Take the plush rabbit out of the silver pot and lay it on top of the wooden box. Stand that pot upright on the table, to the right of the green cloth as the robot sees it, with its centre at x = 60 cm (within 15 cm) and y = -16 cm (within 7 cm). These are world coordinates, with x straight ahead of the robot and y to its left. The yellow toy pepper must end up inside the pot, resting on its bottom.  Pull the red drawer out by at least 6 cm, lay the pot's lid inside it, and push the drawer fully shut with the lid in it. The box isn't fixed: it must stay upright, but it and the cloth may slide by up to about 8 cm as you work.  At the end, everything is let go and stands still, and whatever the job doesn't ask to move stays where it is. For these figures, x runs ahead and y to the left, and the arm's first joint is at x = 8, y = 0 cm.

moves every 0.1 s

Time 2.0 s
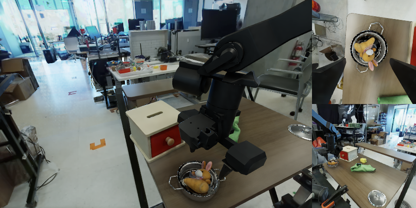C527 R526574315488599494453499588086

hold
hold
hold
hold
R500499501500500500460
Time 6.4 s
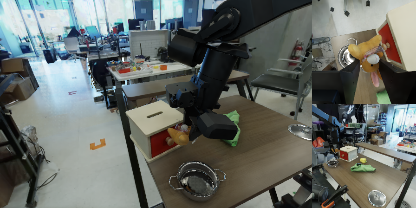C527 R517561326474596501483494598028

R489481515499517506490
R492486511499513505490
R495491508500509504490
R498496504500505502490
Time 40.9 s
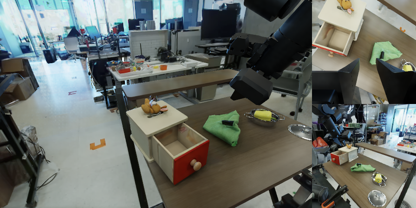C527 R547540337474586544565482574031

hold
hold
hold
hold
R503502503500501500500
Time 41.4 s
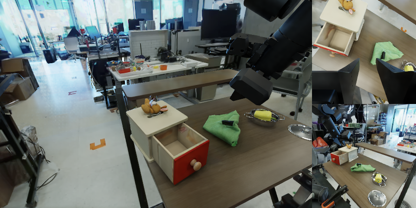C527 R547541337473586543565483574031

R511508512500503501500
R524517524500506503500
R538526534500509505500
R550531539500511506500
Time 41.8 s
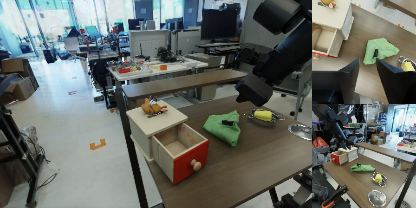C527 R558548347474585546573486567031

R561534540501512507500
R573537538502513508500
R581537532503514508500
R586536523504515508500
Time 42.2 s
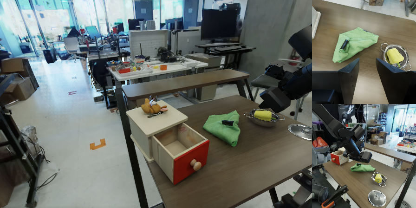C527 R589563361474580554586493551031

R586532513504514507500
R583528504505513507500
R576524496506512506500
R566520490506511504500
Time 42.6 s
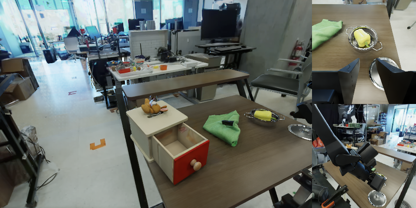C527 R618572362477574563594498535031

R553515488505509503500
R539511488503507502500
R522506492502504501500
R508502497
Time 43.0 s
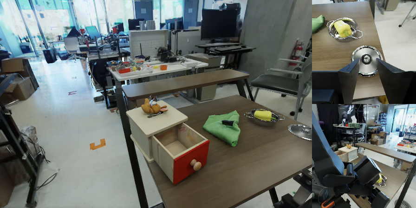C527 R634577357482570569597500525031

hold
hold
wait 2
R499505503
R498510506
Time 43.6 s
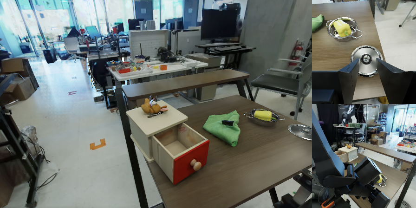C527 R634578358482570569597500526031

R497513507
R499510506
R499510506
R499511507
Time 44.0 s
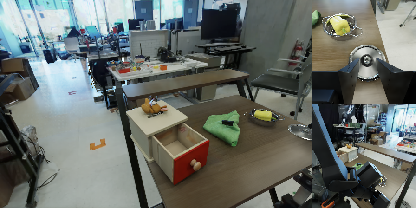C527 R634582360482570569597500526031

R498513508
R498512508
R498511507
R498510506
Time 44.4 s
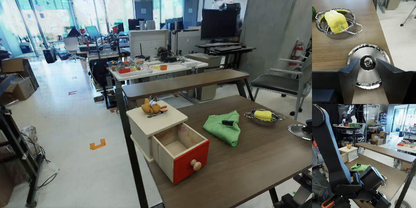C527 R633588363482570569597500526031

R499510505
R499506504
R500503501
R500502499500500500469
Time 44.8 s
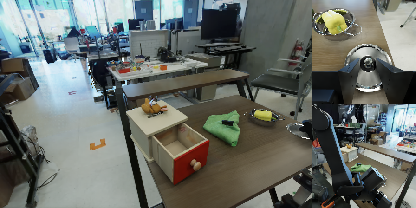C527 R632589365482569570597499526025

R500502498500500500469
R500503498499500500482
R500503498499500500487
R500502498499500501487
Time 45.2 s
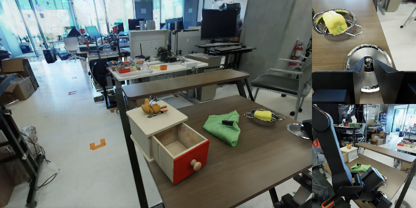C527 R632589365482569570596499526013

R500502498499500500487
R500493498
R499484498
R494470501498501502490
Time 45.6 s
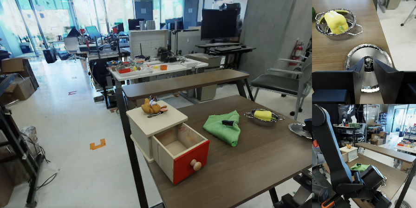C527 R632586364482571568597500526013

R490457506499502504490
R487452507498502505490
R486450507497502505490
R487452507497503505490
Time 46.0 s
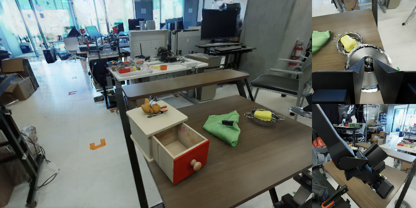C527 R627568367479572566597507523013

R487455507498503504490
R491466505499502503490
R494475504499501502490
R497488502
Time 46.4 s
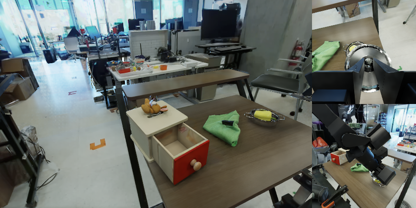C527 R624556368478573564597511520013

R499495502
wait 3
R500498501
hold
R496499502500499500490
R485499505498497499490
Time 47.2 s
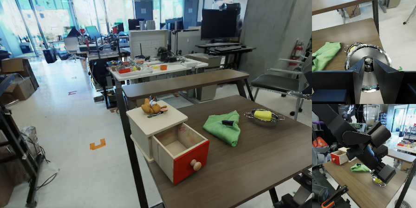C527 R623555369478573565597511520013

R468499509497493498490
R451499511495490497490
R436498510494487496490
R423497506493485495490
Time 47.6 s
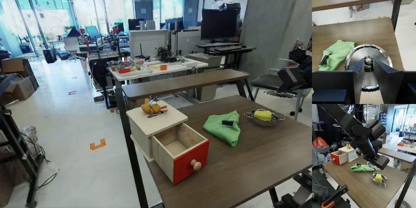C527 R601555373472579555593509534013

R413497499492483494490
R407498490492482492490
R402497479493480491490
R402496468494480490490
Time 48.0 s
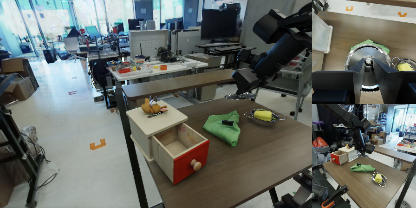C527 R563554368469587538582504557013

R405496458494479489490
R413496450495480489490
R422496445497481489490
R434497444498483490490
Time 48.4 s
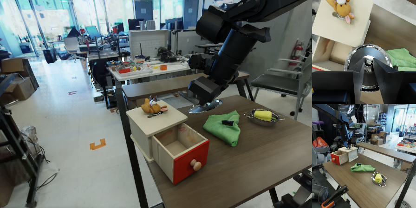C527 R529552348474593525563497578013

R446496446499485491490
R460496453499487493490
R472498464500491495490
R485499479500495496490
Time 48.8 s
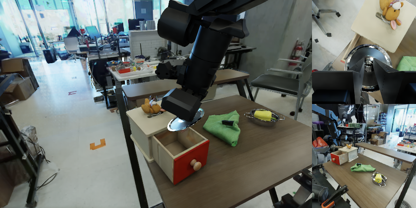C527 R514551332478596520549493587013

R494499492
hold
hold
hold
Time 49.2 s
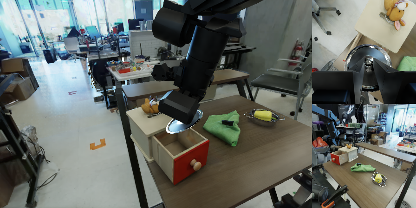C527 R513551330480596519548492587013

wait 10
R499506503
R497511504500501501490
R497514505500502501490
R499511504
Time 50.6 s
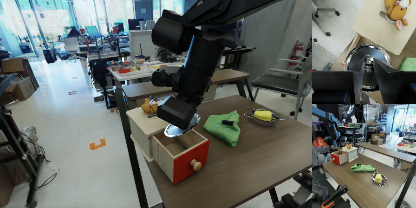C527 R512555331480596520549492587013

R498511502
R498513502500501501490
R498515503
R498515503
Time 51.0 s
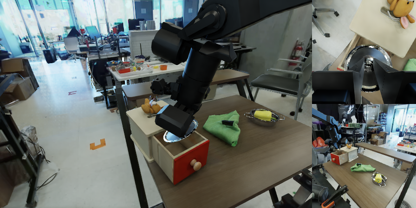C527 R512560332479596520550493586013

R498513504
R497514503
R498514504
R498512503
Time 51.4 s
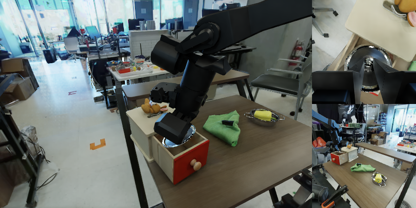C527 R511566334479596520551493586013

R498512502
R498513503
R497515503
R498513503
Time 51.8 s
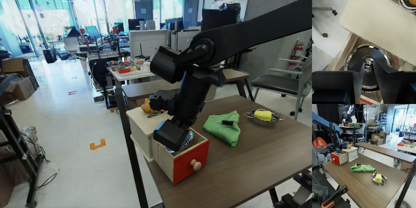C527 R510571335479596520551493586013

R498512503
R498512504
R498515503
R498512503
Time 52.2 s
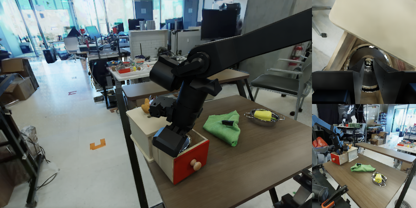C527 R510576336479596520551493586013

R497510502
R498510503
R499506502
R499502500
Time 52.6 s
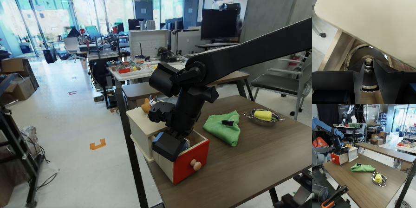C527 R509580337479596520551493586013

R500500500500500500514
R500500500500500500514
R500500499500500500513
hold
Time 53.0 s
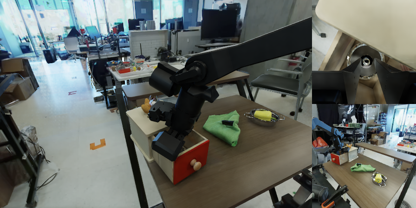C527 R509580337479596520551493586025

hold
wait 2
R502490498
R504479495
R507466490500503501500
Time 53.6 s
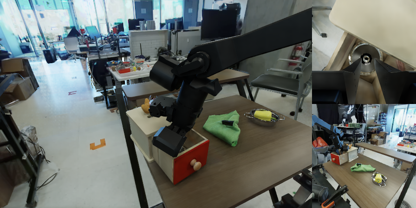C527 R510576336479596520551493586025

R509459485500506502500
R510468482500512504500
R510479481500516505500
R510487481500518505488
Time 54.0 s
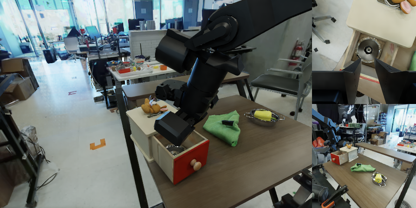C527 R514562328478594525565495576021

R510486481500518506488
R510486481500518506489
R509487483500517506500
R507490486500513504492
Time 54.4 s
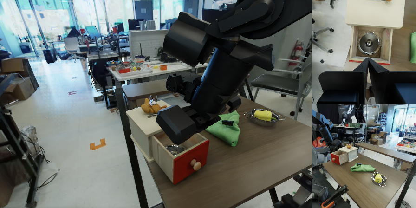C527 R517557321478593530582500558000

R505493491500509503500
R502497495500504502500
hold
hold
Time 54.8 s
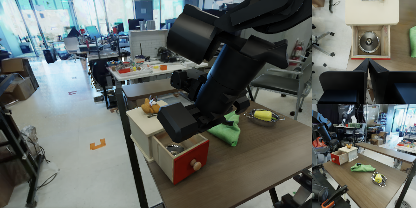C527 R518555320478592532585502553000

hold
hold
R501504499
R505516494502501500500
R509527488503501500500
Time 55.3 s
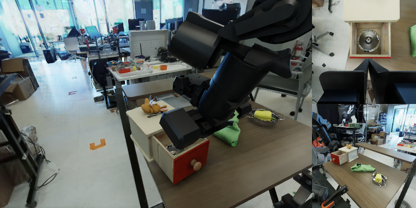C527 R519559318478592534585501553000

R514536483504501500500
R518535481504500501500
R519529483504500501500
R512518488
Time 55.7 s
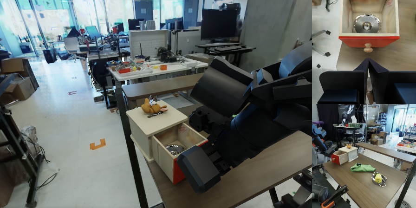C527 R526571311477590538585499553000

R505506495
hold
hold
hold
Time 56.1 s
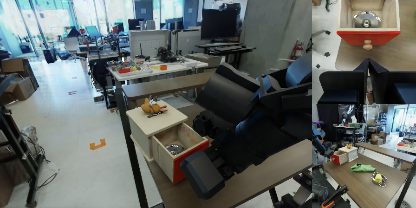C527 R527572310477589539585499553000

hold
R499503502502501503500
R498506503505501505500
R497509505508500508500
R497512506510500509500
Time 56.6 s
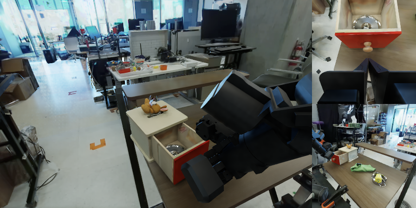C527 R526575312470584546585502552000

R498510504507500507500
R496507506506500505500
R493506510506500506500
R494507510506500506500
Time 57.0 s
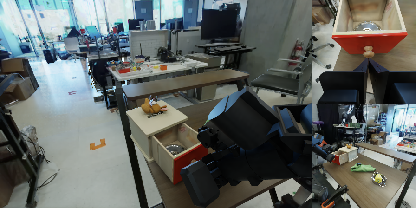C527 R524577314464577552585504552000

R494504511503500503500
R493502511
R492499513
R492500513
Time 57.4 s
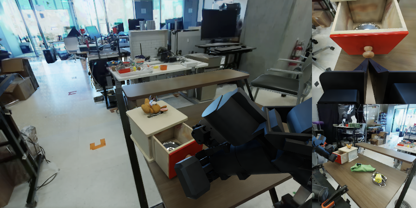C527 R521578319462575554585505552000

R494500508
R494499508
R494500511
R492500513
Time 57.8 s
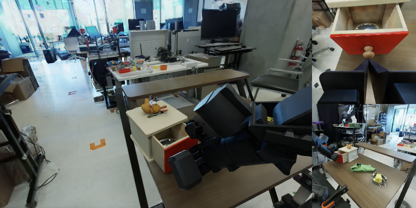C527 R519578323462575554585505552000

R492500513
R495500508
R495500508
R493499511
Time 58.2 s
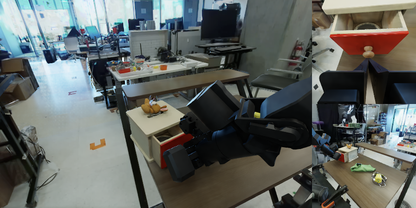C527 R516579327462575554585505552000

R492499513
R492499513
R494500509
R495500508501500500500
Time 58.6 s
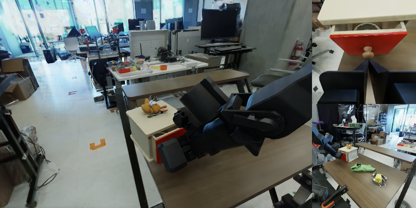C527 R514578332462575554585505552000

R494500511
R492500513
R492499513
R494500511
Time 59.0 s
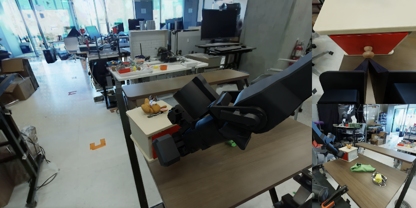C527 R511578336462574555585505552000

R494500510
R497499506
R499501501
R504495494
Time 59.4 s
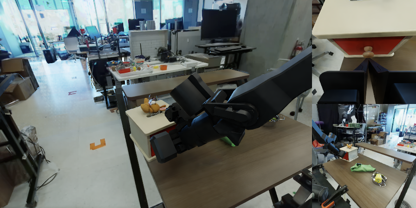C527 R510578338462575555585505552000

R508490488
R512478481500500500519
R514470476500500500519
R515466476500500500540
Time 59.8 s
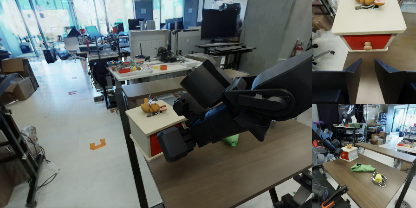C527 R514569330462574555585505553027

R514467478500500500525
R511474484499500500528
R508482489499500500510
R504492494500500500506
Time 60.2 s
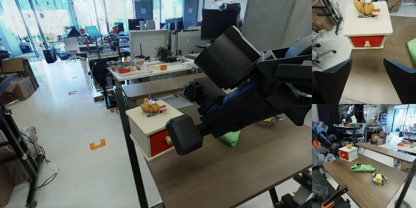C527 R518559325462575555585505553060

R501498498
hold
hold
hold
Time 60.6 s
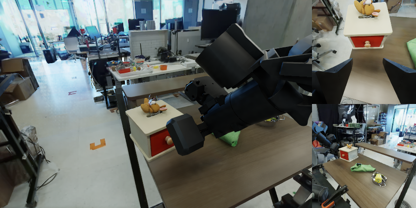C527 R518558324462574555585505553059

hold
hold
hold
hold
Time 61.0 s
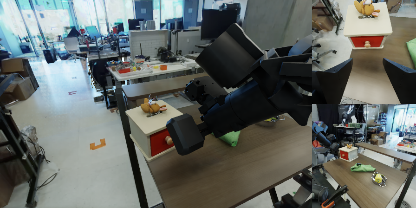C527 R518558324462574555585505553059

hold
hold
hold
hold
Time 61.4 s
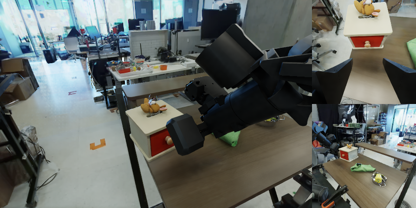C527 R518558324462574555585505553059

hold
hold
hold
hold
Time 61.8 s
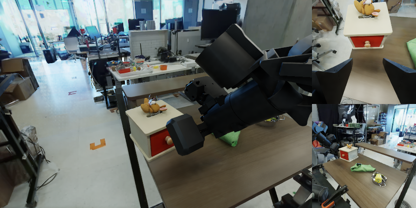C527 R518559324462574555585505553059

done
